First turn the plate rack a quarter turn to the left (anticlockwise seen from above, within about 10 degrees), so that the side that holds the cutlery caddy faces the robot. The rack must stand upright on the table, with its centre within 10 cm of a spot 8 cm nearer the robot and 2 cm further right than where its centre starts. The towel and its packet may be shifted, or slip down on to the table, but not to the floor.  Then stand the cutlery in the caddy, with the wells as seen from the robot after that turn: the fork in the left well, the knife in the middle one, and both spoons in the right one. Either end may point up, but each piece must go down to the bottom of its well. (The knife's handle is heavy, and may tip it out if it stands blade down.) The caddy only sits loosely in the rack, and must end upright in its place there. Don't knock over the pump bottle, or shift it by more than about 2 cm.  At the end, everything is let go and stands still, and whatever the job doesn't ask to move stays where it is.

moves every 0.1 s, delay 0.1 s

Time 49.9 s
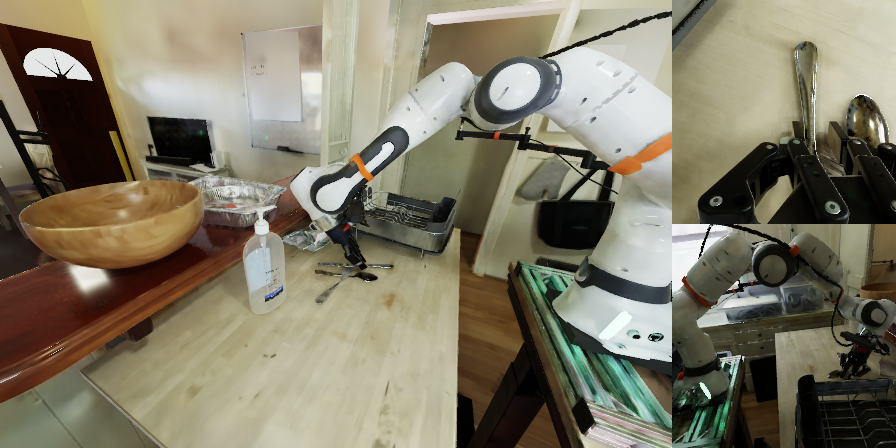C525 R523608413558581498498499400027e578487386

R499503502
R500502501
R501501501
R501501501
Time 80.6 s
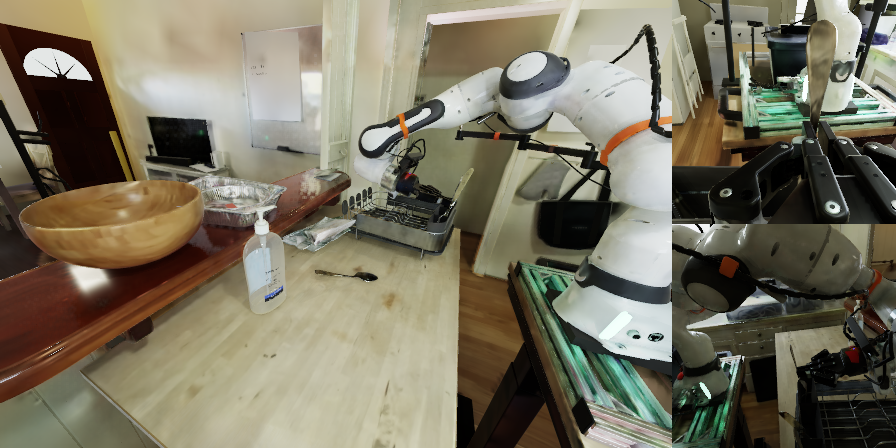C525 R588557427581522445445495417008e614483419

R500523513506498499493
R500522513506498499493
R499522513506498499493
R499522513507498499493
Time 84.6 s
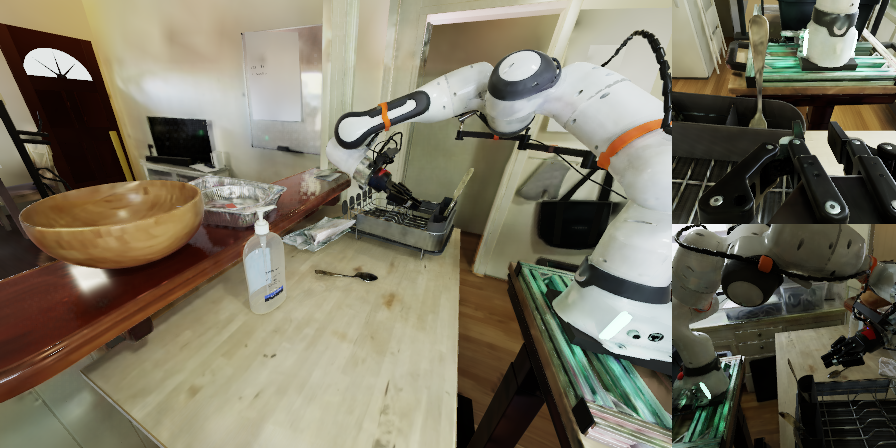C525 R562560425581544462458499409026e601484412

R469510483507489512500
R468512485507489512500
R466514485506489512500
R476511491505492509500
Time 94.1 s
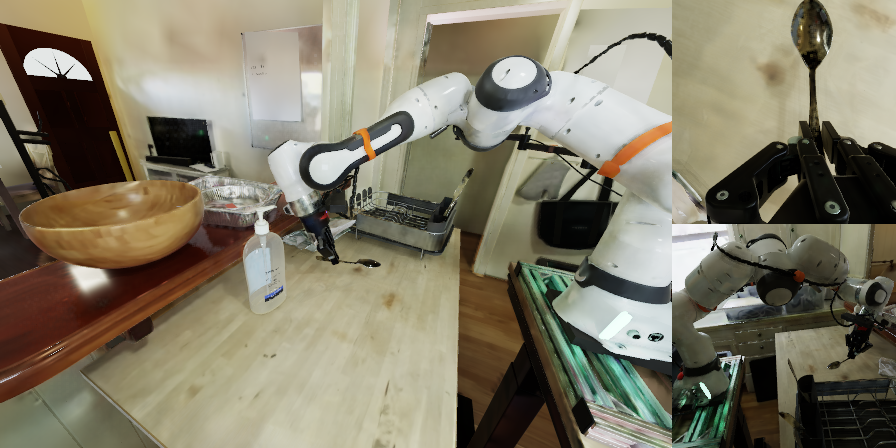C525 R500596400542591499498500400014e582491395

R497502500
R497502500
R497502500
R497502500
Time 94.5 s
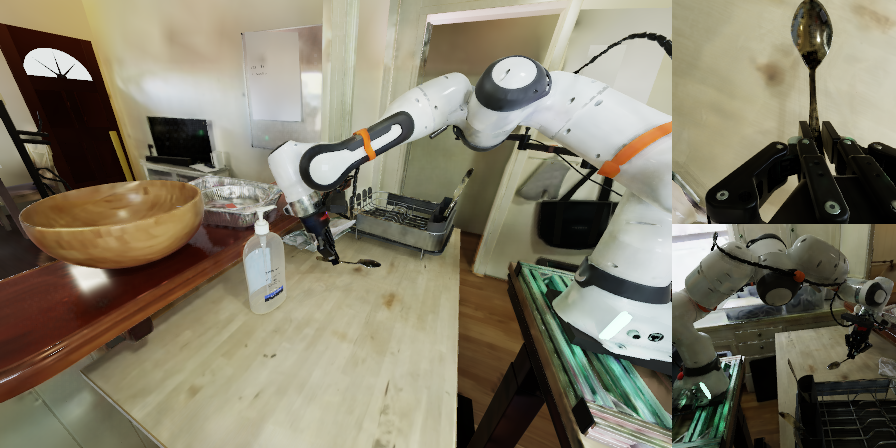C525 R500597400543590499498500400014e582491395

R497502500
R497502500
R500495503502505500490
R504488506504510499490
R510476510507518499490
R516466515510523498490
R522458518512526496490
R527455518513526495490
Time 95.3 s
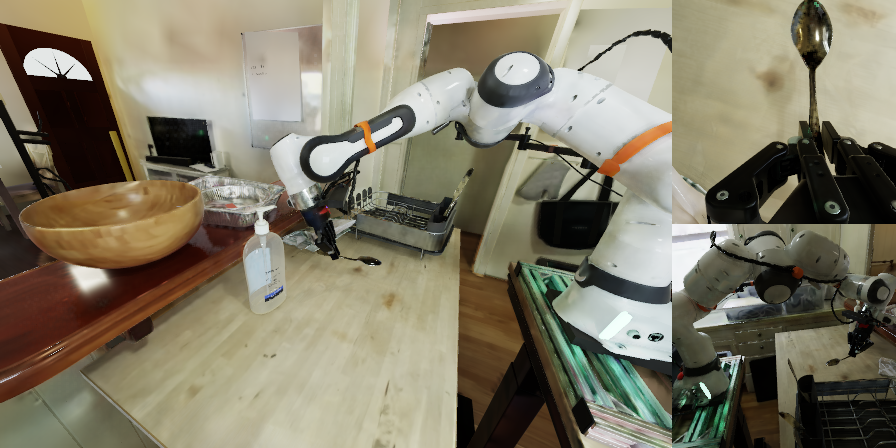C525 R500592402542591496482504402014e583488396

R530456518513527495490
R532458517514527495490
R533460518514527495490
R534462518515527494490
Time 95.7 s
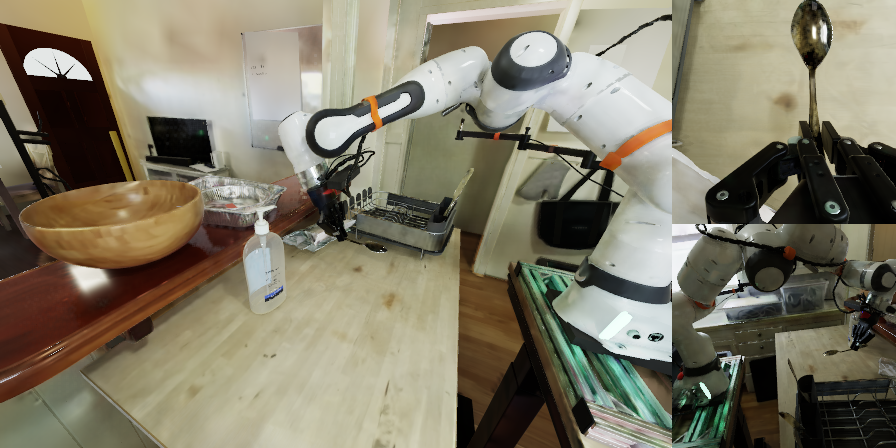C525 R505579407543590494457514411014e588480397

R535463518515527494490
R536463518515527494490
R537464519515527494490
R537464520515527494490
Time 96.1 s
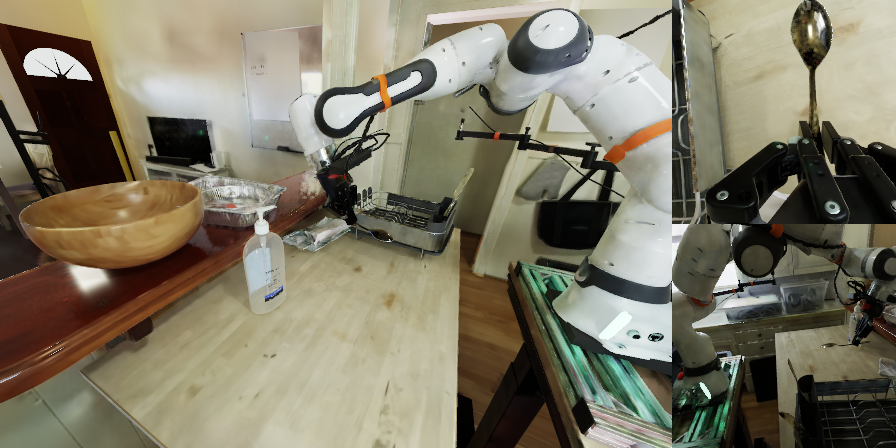C525 R512568413545589493436526428014e593471396

R538466520515527494490
R538467520515527493490
R539469520515526493490
R539470520515526493490
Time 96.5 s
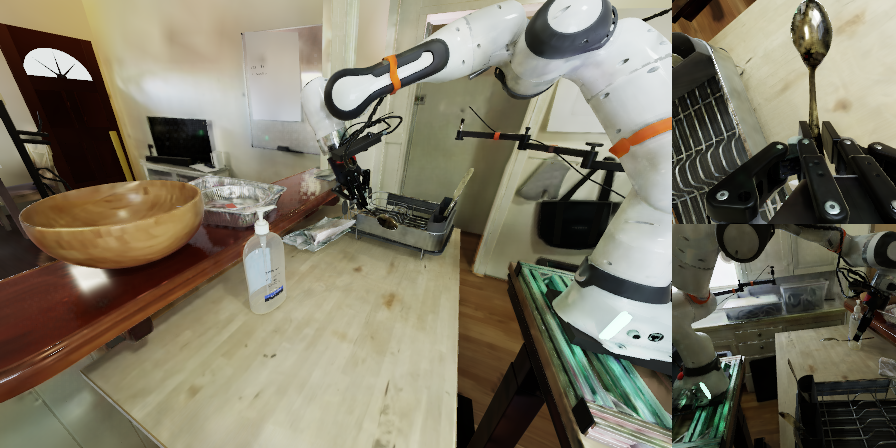C525 R520559420547588492421537451014e599464395

R539471520514526493490
R540472520514527493490
R540474520515527493490
R540475521515527493490
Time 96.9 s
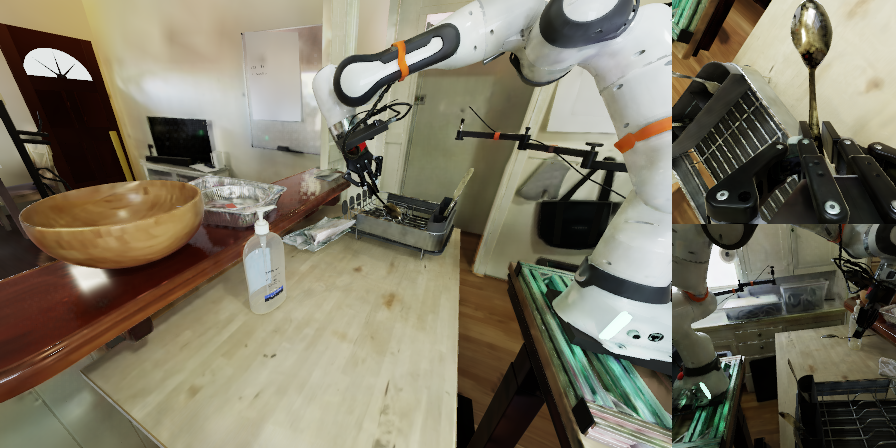C525 R530549428550586491414547481014e603458393

R541477520515526492490
R541478520515526492490
R541479520515526492490
R541480520515526492490
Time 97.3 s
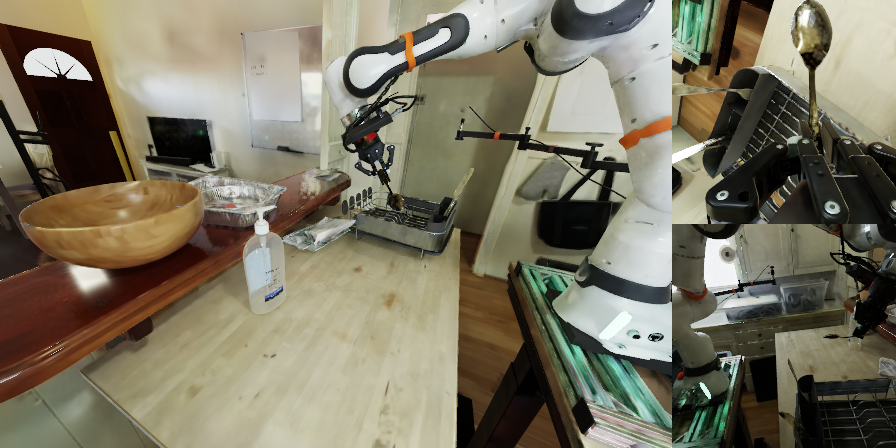C525 R538543435552585490415553506014e607455391

R541482521515526491490
R541483521515525491490
R540485521515525491490
R540486521515525490490
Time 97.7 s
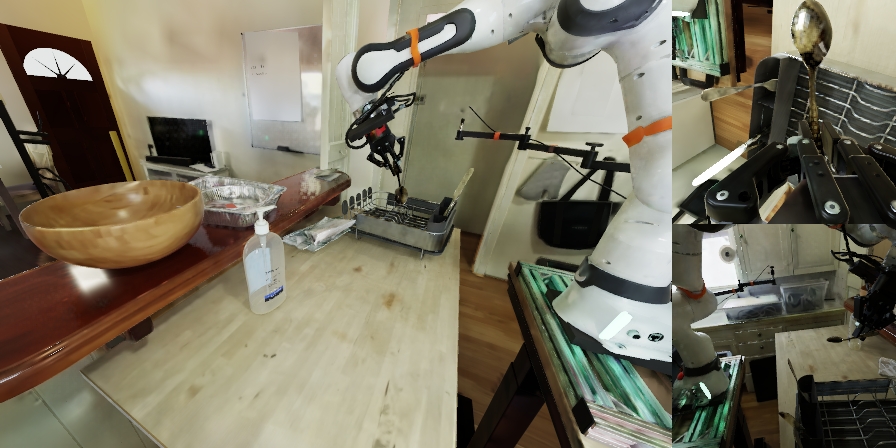C525 R548538443556582488425556534014e610452391

R540487522516524489490
R539487524516524489490
R539486526517523488490
R539485528518522487490
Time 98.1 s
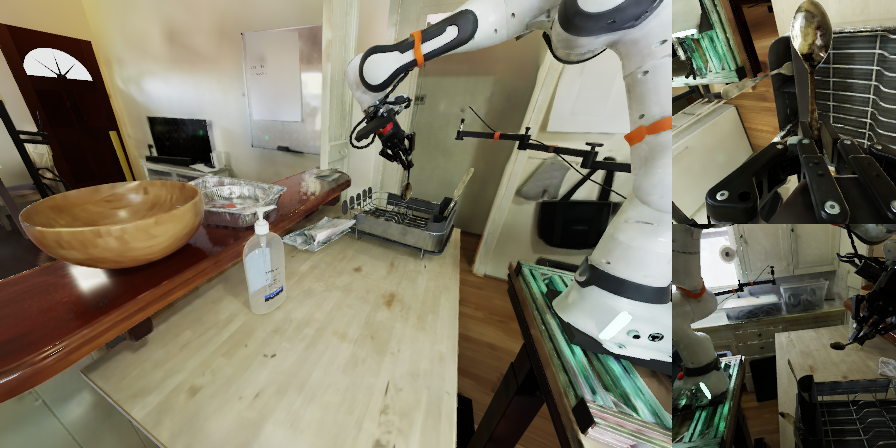C525 R559535450559579485441555559014e612451391

R538484529518522487490
R536484529518521486490
R535485529518521486490
R534486529519520485490
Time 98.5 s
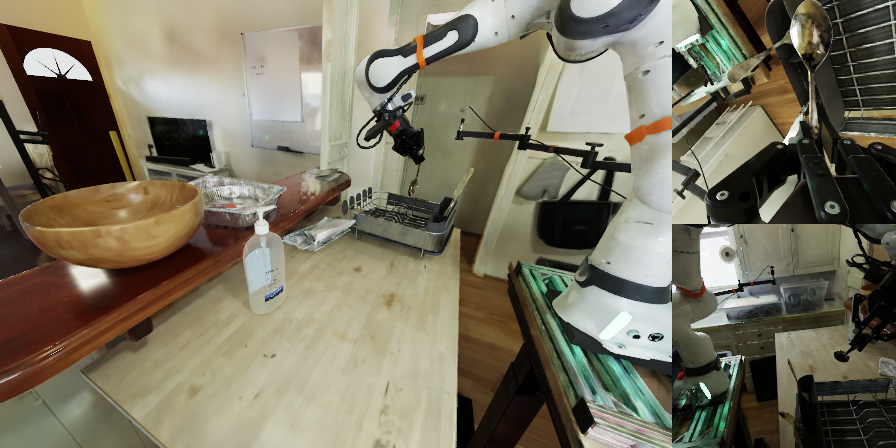C525 R570531457564575483462550578014e613452392

R533487529519520484490
R532489530519520484490
R531490530519519483490
R532491530519519483490
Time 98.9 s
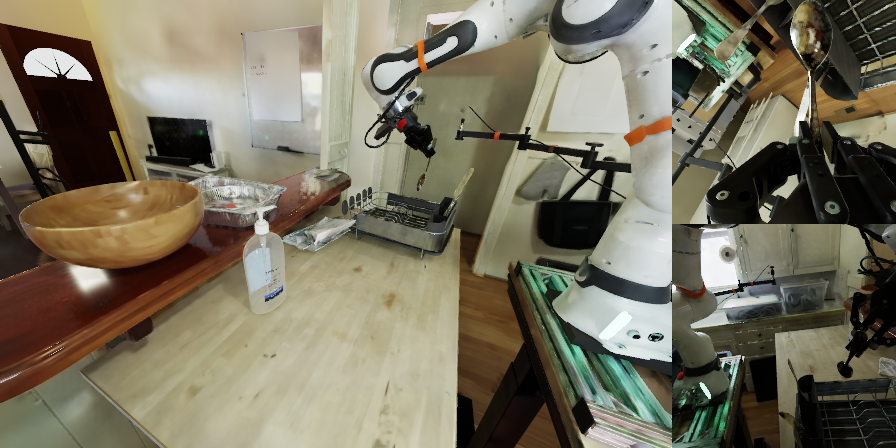C525 R581526465569570481486539591014e613452394

R532491529519518483490
R533491528519518482490
R534491526520517482490
R535491524520517482490
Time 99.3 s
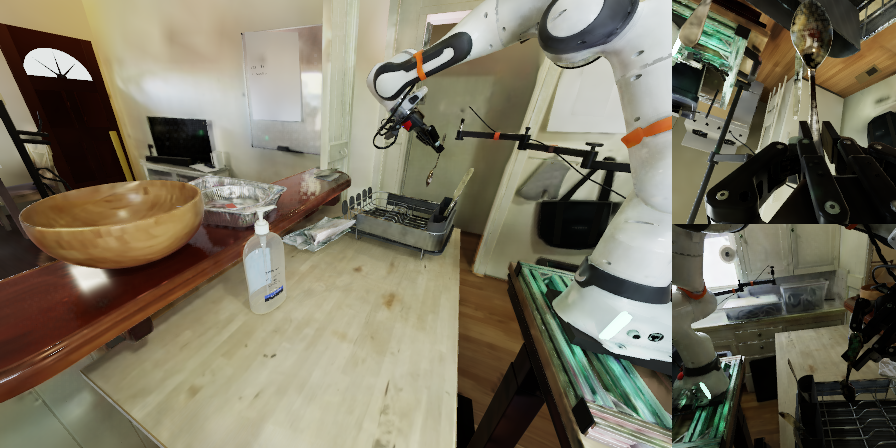C525 R592524472575563479508523597014e612455396

R538493517517513484490
R542495510514510486490
R536496505510506489490
R536507496507503492490
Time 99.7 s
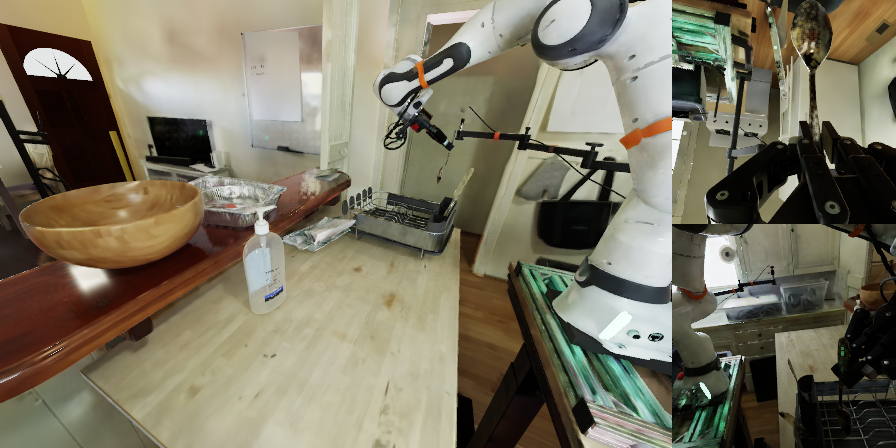C525 R602522477579557477524507597014e613456398

R537516490505501495490
R536521488504499497490
R528526491504498497490
R519528494504498498490
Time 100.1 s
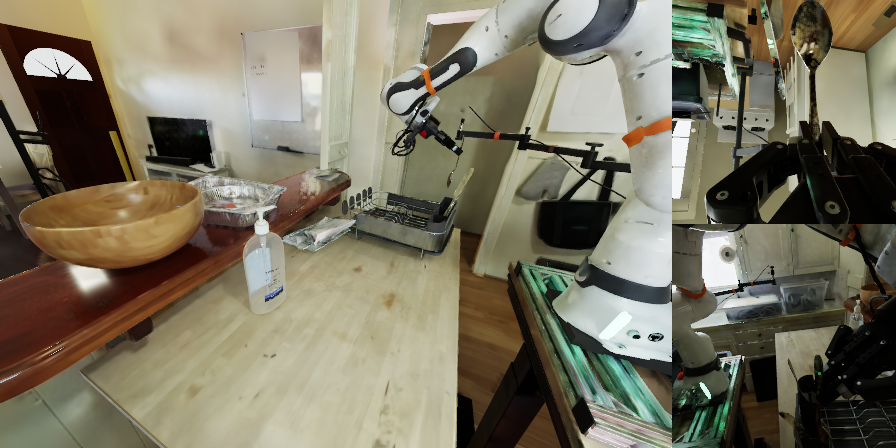C525 R611527475580554475527504596014e615454397

R511532497504498498490
R507535499504498499490
R505541501503498499490
R504546502503498499490
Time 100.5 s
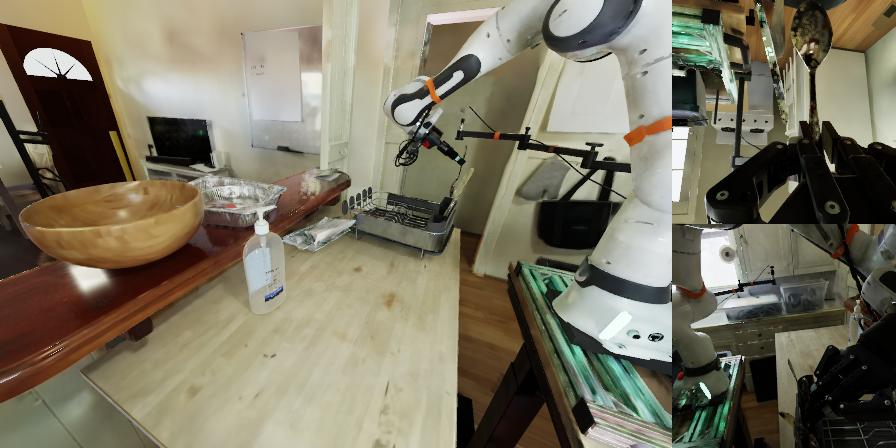C525 R614536473581554476526502596014e616453396

R504537503
R503537503
R503535503
R503534504
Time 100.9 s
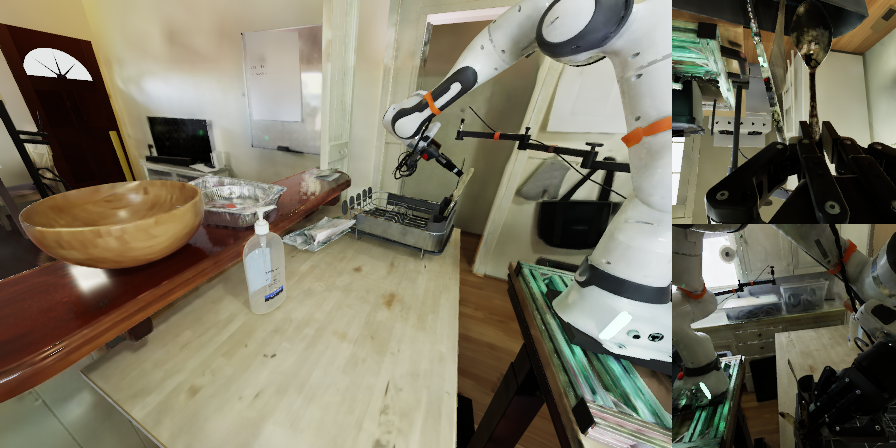C525 R614545473581553477526502597014e615454398

R502526503
R502523503
R502521503
R502520503
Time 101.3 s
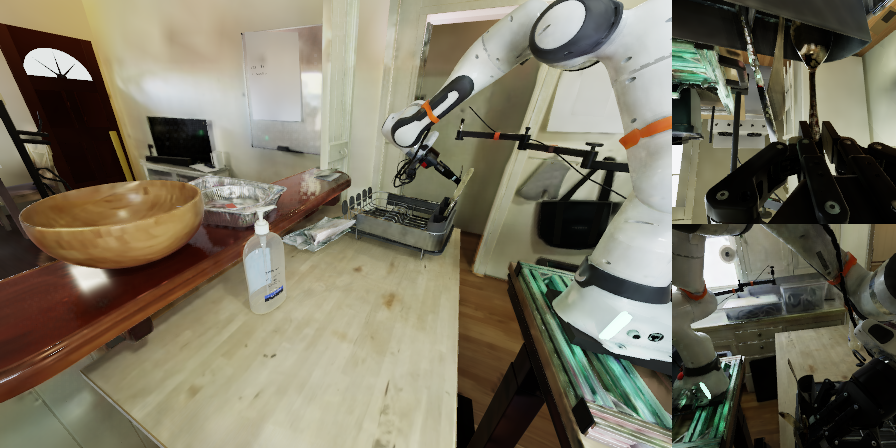C525 R615552473582553477526502597014e614456400

R502520503
R502519503
R501518503e493506502
R501518503e492506501
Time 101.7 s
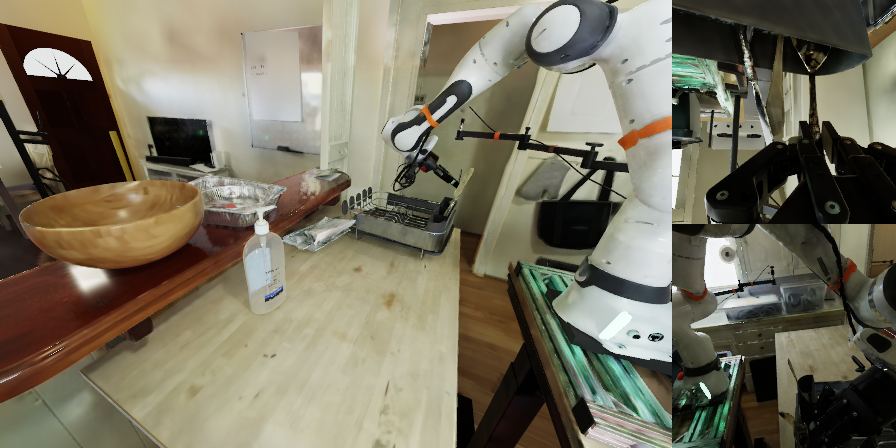C525 R615556473582553478525502597014e613458400

R501517502
R500514501
R499511500
R499509500
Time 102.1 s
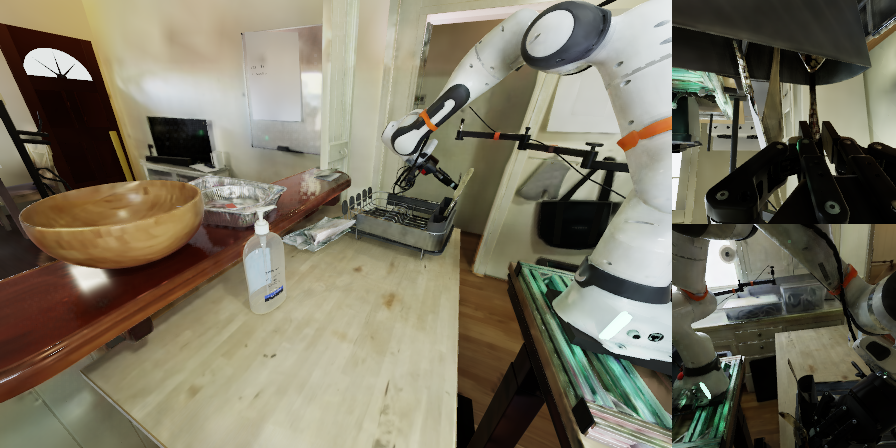C525 R615558474582553478526501597014e612459401

R499508500
R500506500
R500504500
R500502500
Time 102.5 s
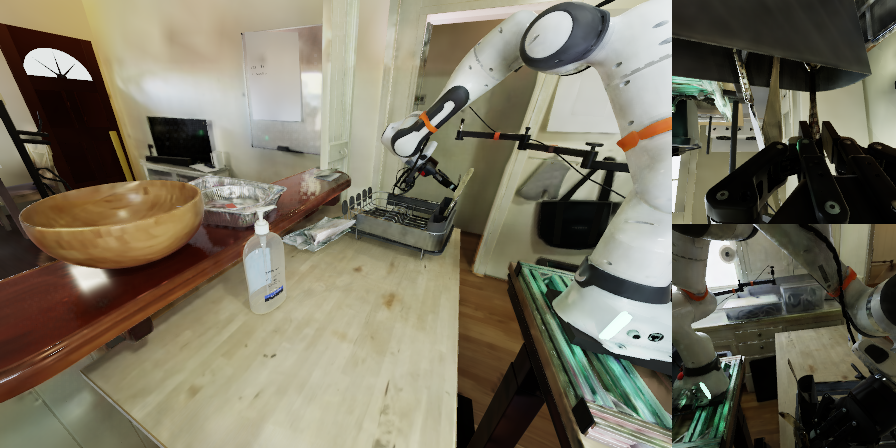C525 R615560474582554479525500597014e612459401

hold
hold
hold
R500500501500500500517
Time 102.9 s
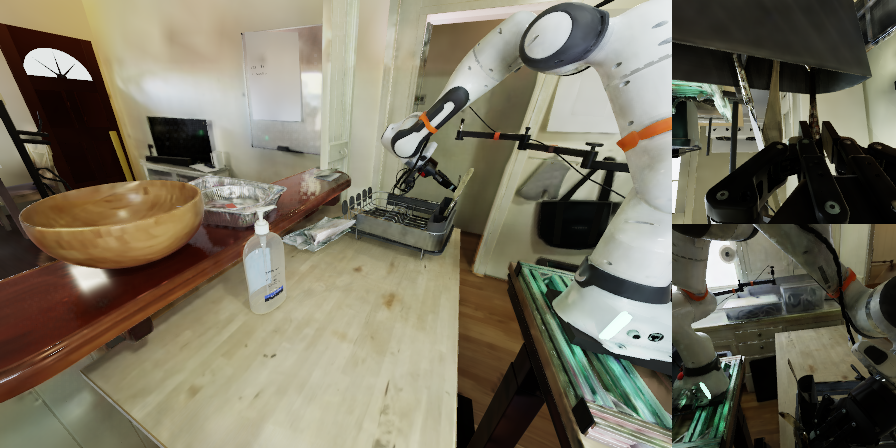C525 R615560474582554479525500597014e611459401

R500500501500500500517
R500500500500500500517
R500500500500500500509
hold
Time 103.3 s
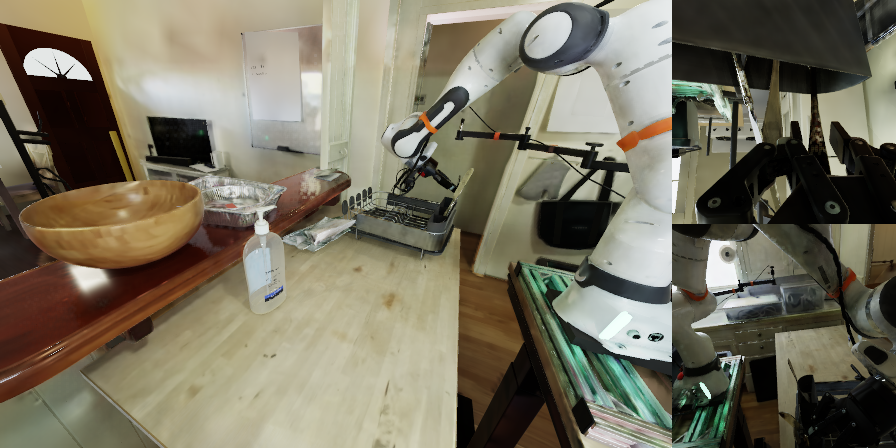C525 R615560474582554479525500597030e611459401

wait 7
R491493503
R483486505
R469473507500500501500
R459461507500501502500
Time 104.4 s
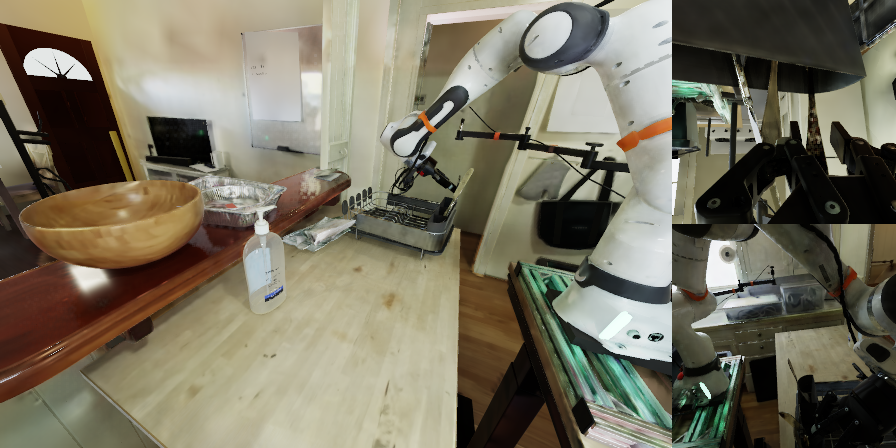C525 R613559474581554480525499597031e611459400

R458450502500501508500
R461444497500500513500
R468439491501500517500
R474433486502500520500
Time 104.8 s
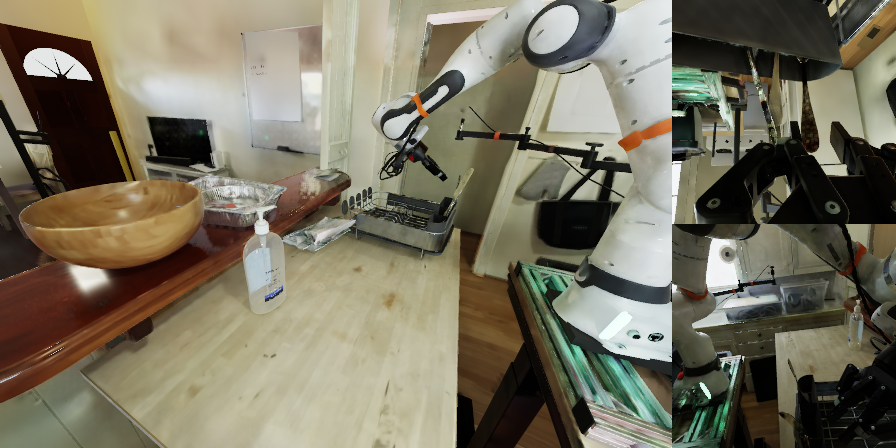C525 R600547476577562482525497597031e610457397

R485449486500500515500
R494467488499500509500
R502487490498500504500
R506500492496499500500
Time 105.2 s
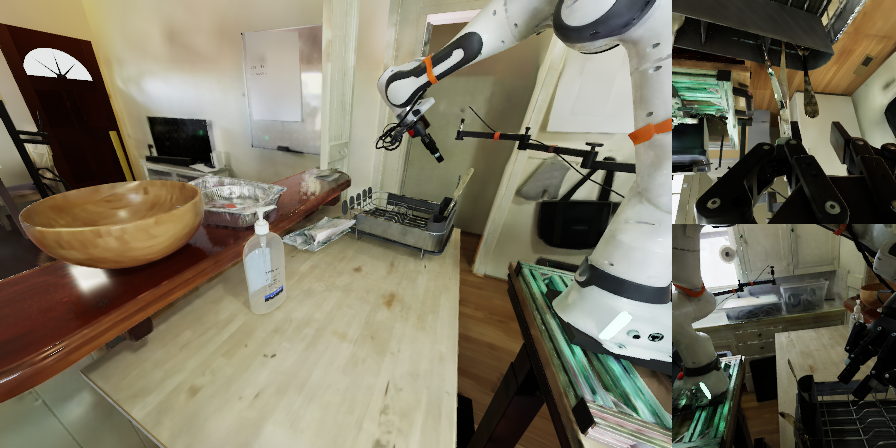C525 R594532475566573484526497597031e615450391

R506503493496499500500
R504502494497499500500
R503499496
R502497498
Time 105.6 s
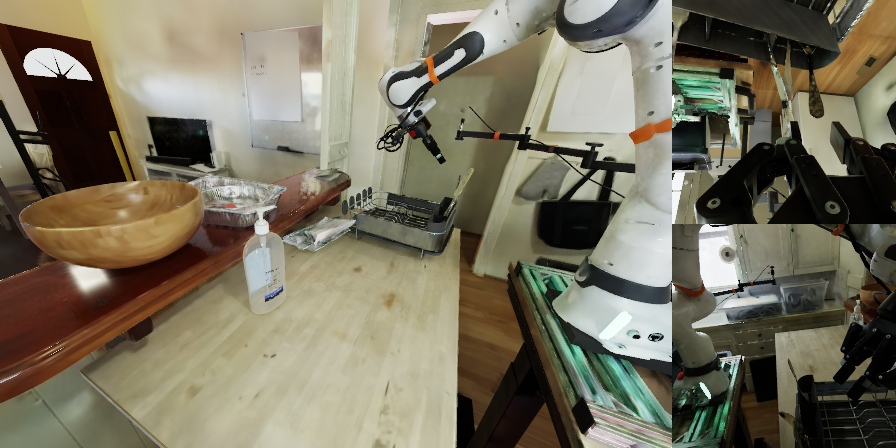C525 R595533473566573483526499597031e616449391

R501496498
R501496498
R501496498
R501497498
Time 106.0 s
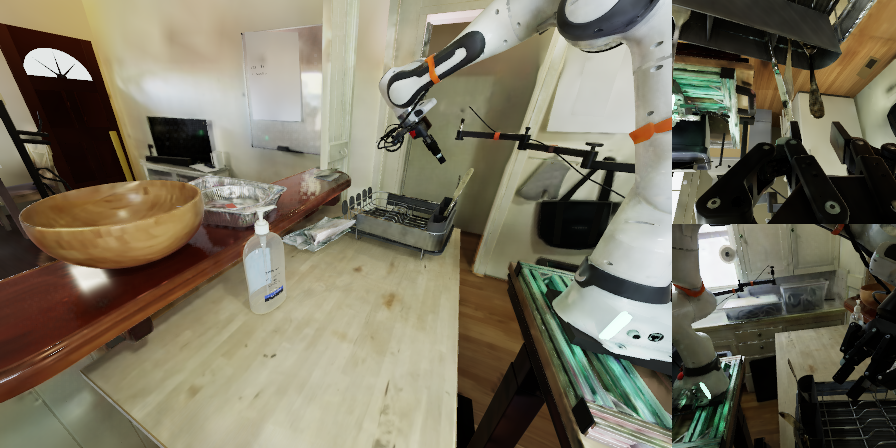C525 R595533473566573483525500597031e616449391

R501498499
hold
hold
hold
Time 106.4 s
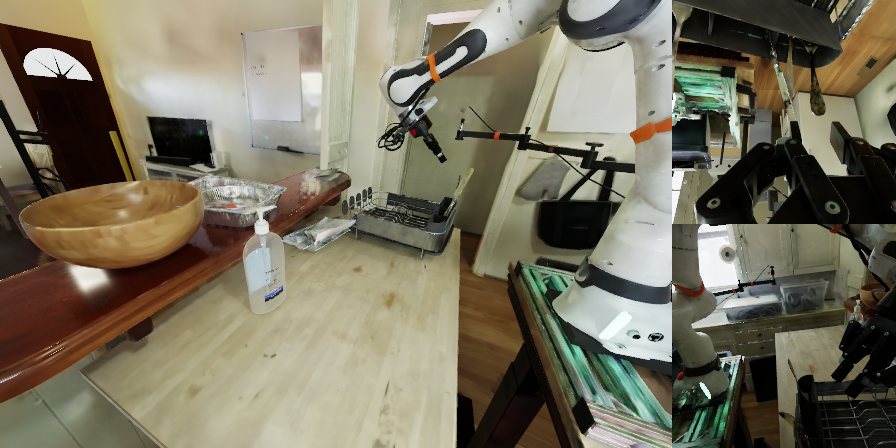C525 R595532472566573483525500597031e617449391

hold
hold
hold
hold
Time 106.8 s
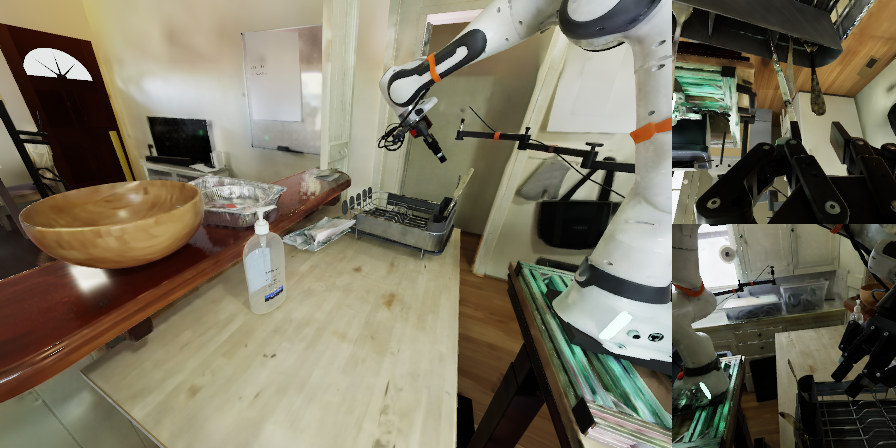C525 R595532472566573483525500597031e617449391

hold
hold
hold
hold
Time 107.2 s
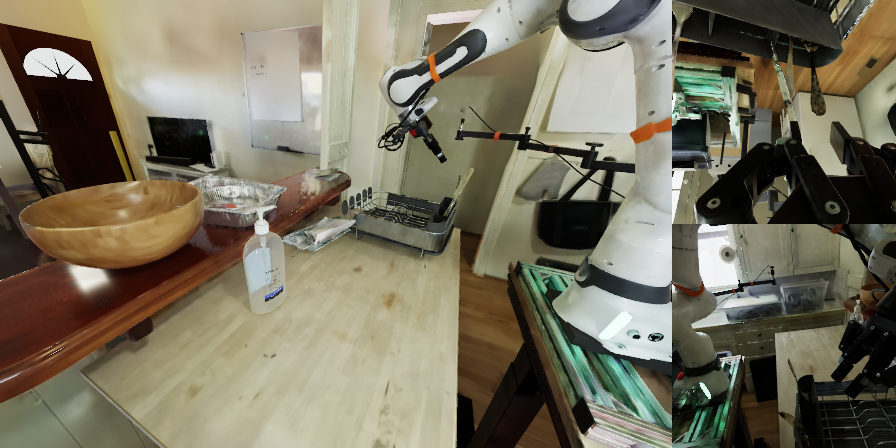C525 R595532472566573483525500597031e617449391

hold
hold
hold
hold
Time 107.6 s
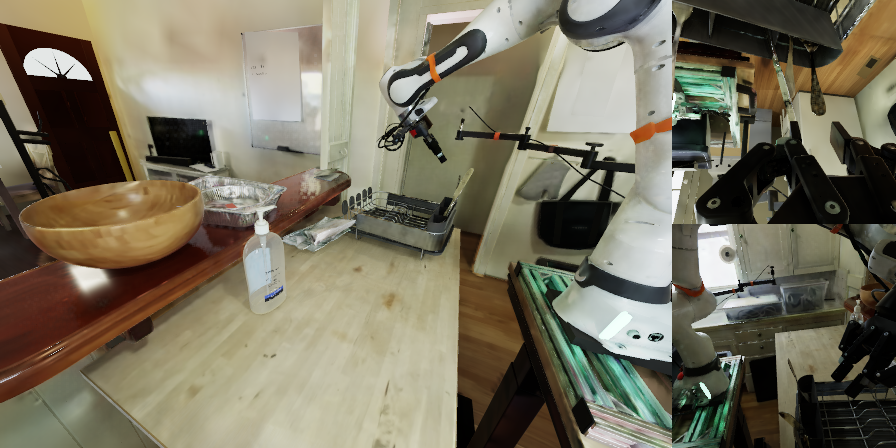C525 R595532472566573483525500597031e617449391

done
